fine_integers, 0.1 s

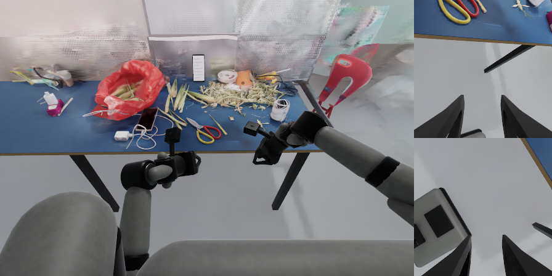R 504 -113 121, 16 38 -91, 86 -50 -6, 31. L 475 105 148, 65 -44 -62, -18 -88 44, 37. Base. Camera 64 60 680, 70 0 -72, 0 -100 0
50378,-11331,12149,-24680,-14045,-4818,3050,47450,10541,14787,24576,-53,9891,3728,0,0,0

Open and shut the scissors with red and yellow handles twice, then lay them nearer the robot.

50372,-11305,12146,-24676,-14041,-4818,3024,47464,10546,14794,24580,-47,9901,3734,930,400,0
